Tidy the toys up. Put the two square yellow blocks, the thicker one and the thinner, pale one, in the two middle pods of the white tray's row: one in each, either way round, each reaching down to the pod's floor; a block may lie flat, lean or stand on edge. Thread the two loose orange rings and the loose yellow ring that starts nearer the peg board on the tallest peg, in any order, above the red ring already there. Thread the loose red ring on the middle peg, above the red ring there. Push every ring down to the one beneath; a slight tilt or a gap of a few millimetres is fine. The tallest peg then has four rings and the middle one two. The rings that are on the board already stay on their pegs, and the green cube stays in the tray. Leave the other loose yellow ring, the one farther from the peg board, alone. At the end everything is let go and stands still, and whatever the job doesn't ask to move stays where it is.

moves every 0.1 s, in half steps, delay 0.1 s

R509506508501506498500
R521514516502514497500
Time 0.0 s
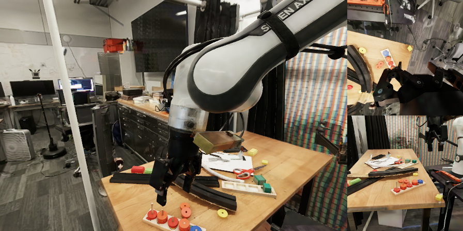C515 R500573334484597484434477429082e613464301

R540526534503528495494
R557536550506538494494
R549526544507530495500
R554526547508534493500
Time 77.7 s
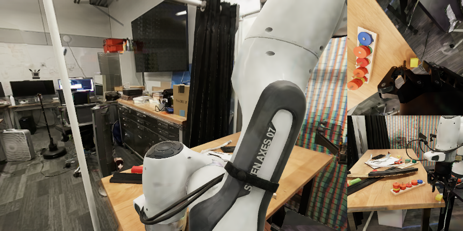C515 R495621323499600501492501400055e574471319

R496520495
R495516497
R495514497
R495514497
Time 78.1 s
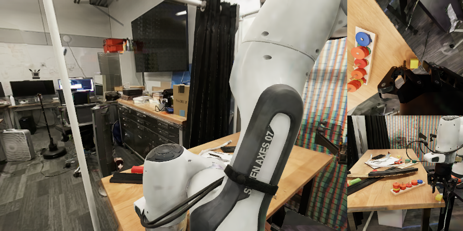C515 R495622323499600501492501400055e572471319

R495514497
R495514497
R494512499
R494510499
R493504501
R493500501
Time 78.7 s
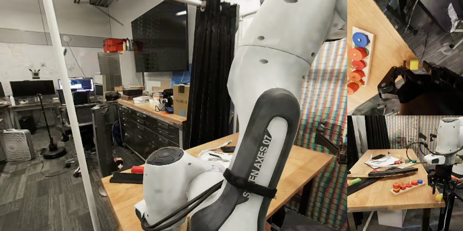C515 R495624322500600500491500400055e571472320

R495498502
hold
hold
hold
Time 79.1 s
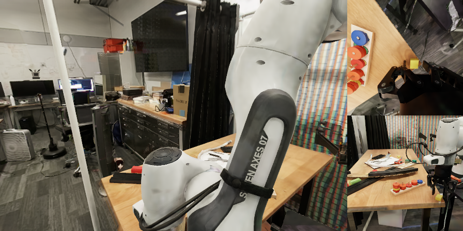C515 R494624322499600500491500400055e571472320

hold
R503498499501498498460
R503498499501498498460
R503498499501500498460
R502498501501500498460
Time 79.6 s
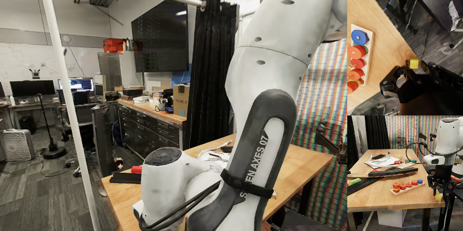C515 R494624322499600500492500400037e571472320

R503498502501500498468
R503498502500500500474
R502498501500500500474
R502498501500500500474
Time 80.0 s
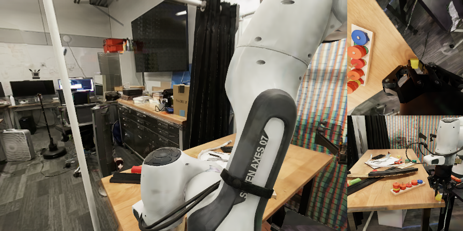C515 R494624322500600500492500400026e571472320

R514498508
R524496514
R536496522
R547494527
R548474525
R545452523
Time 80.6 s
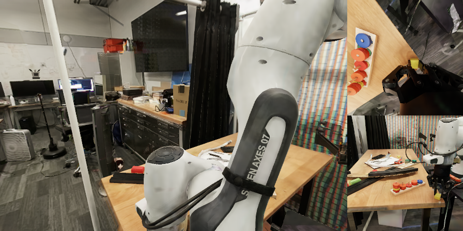C515 R497624325501600501491501400026e572471319

R540410518
R540376515
R555382529
R573404541501500503490
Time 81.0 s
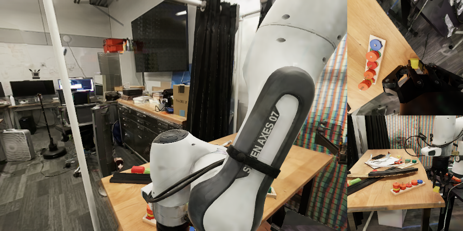C515 R500614328501600500491500400026e581468316

R588434552
R596466561501502503490
R596484566498502503490
R593494567498504503490
